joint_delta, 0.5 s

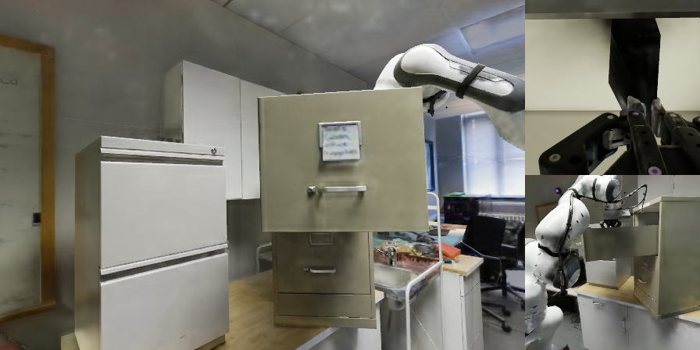R joints 73 -34 -57 -71 -14 80 -37, 488 -102 572, 37 36 -86, -70 71 0, 14. Camera 46 515 552, 80 -60 3, -60 -80 -3

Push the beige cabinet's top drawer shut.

R500506496497501485482534
